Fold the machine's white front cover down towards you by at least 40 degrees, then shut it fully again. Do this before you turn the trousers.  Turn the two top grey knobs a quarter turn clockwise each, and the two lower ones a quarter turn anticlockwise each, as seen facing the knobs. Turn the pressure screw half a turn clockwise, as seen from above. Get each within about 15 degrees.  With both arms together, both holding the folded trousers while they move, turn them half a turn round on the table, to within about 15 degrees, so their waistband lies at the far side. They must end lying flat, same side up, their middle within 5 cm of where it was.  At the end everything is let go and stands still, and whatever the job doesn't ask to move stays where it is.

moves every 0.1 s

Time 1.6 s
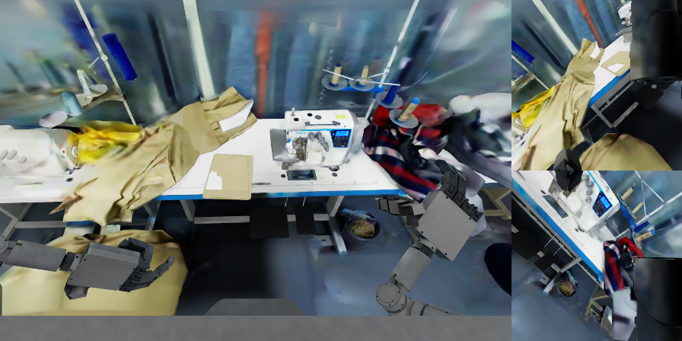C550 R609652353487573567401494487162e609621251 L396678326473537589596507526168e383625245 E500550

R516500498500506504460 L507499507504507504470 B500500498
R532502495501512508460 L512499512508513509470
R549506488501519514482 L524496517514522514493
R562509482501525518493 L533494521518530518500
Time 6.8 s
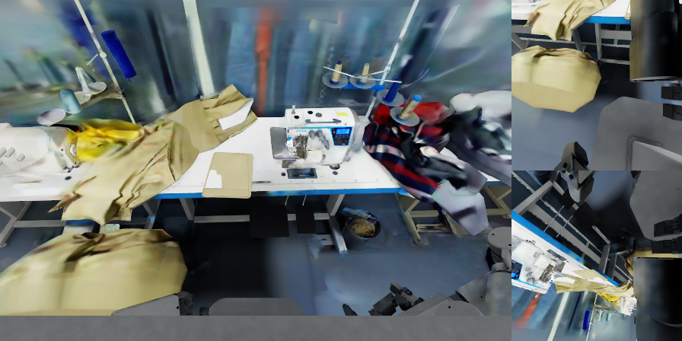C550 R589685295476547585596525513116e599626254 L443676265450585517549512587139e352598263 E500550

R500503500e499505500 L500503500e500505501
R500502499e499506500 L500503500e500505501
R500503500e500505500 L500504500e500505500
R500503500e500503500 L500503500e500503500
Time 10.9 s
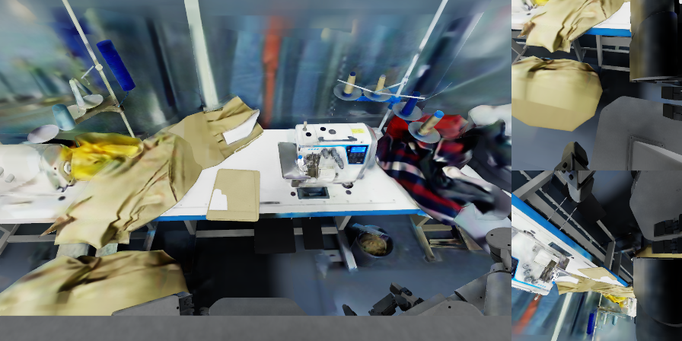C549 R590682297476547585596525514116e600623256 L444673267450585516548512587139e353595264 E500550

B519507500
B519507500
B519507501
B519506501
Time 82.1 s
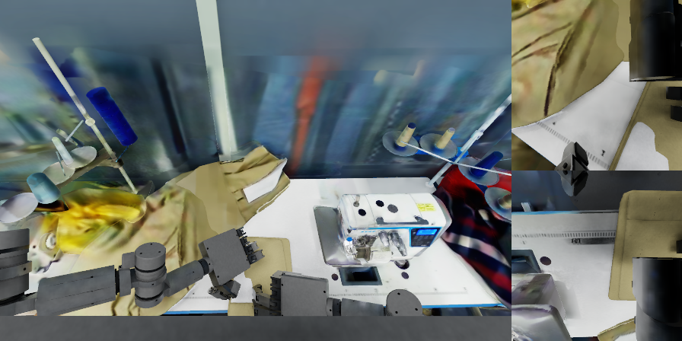C550 R535706292537586535560507420143e609621230 L471702314448585503524511596140e393608273 E500550

R511501497500519500500 L493503499500497500500
R508502498499518500500 L494502498
R506501501500518500500 L495502498500498500500
R504501498500515499500e478495476 L495501492
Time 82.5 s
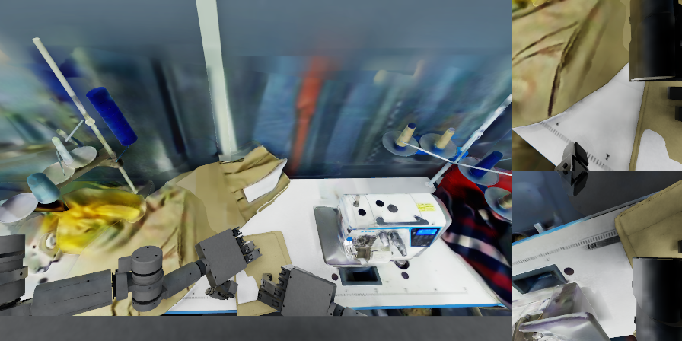C550 R539706293545586524536507407143e604620219 L469702314448585502521511597140e391609271 E500550

R503500497500514500500e477495478 L495501486
R501500499500514500500 L496501484
R500500499500513500500 L497502483
R501500502500510500500 L498502483499501500500
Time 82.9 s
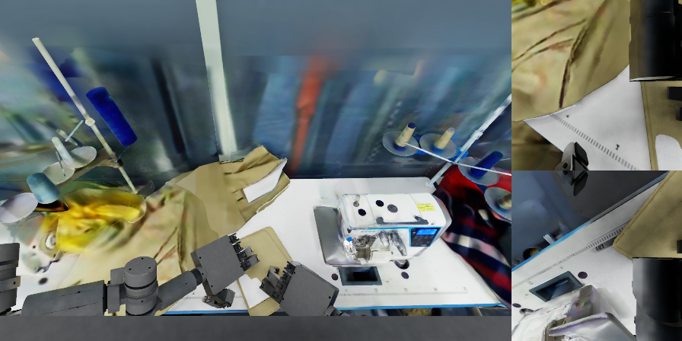C550 R540706293549586514517507402142e595617212 L467702309447585503521510597140e388611268 E500550

R502501505499507500500 L500501483
R503500510500505500500 L501501483499502500500
R504500512 L502501483
R504501513 L504501484499502500500
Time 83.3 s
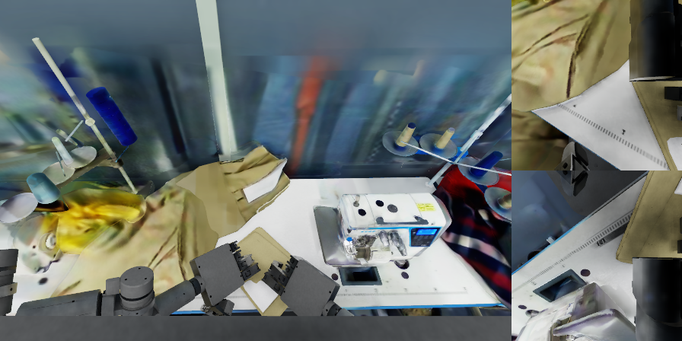C550 R541706296550586511511506401141e591617213 L467702302447584504523511597139e387612266 E500550

R503500514500501500500 L505501485499503500500
R502500515 L507501486
R501500515500501500500 L508501486500502499500
R499500514 L510501487500503499500
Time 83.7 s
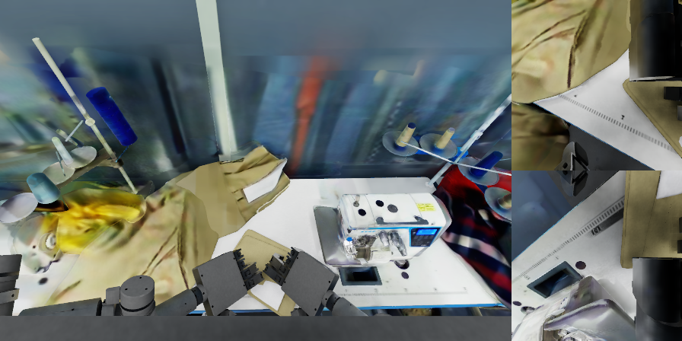C550 R542706302550586510510506401141e589618216 L469702298447585505526510596139e388613264 E500550

R498500515 L510501488
R497500515 L511501490499502500500
R496500515 L512501490499503500500
R496500511e501502511 L510500494
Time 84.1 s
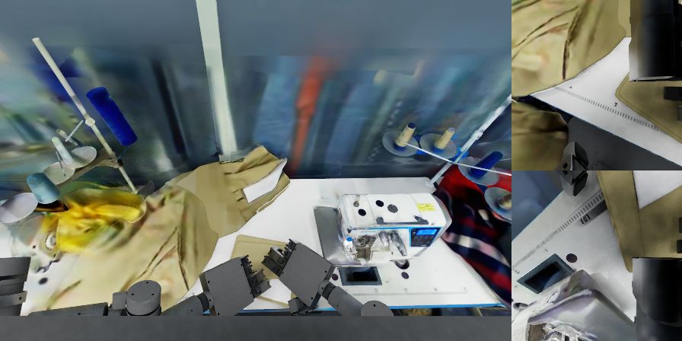C550 R540706308550586510509506401141e586619221 L475702293447585507530511595139e391614264 E500550

R496500508e502502508 L508500496500501500500
R499501504 L504501497
L501501498
hold
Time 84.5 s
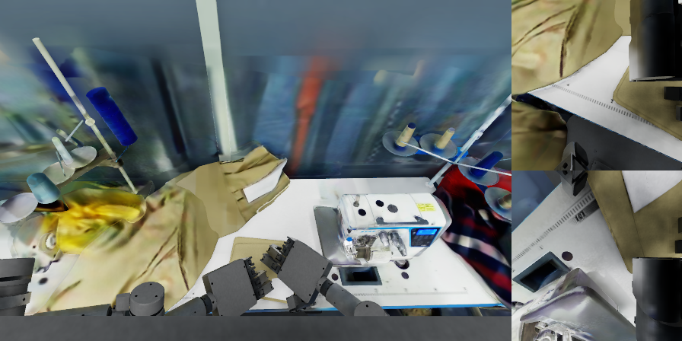C550 R540706310550586511510506401141e587619223 L476702293447585508531511594139e392614263 E500550

hold
hold
R501493500 L500494499
R501486500 L500487499
R499479500 L500480500
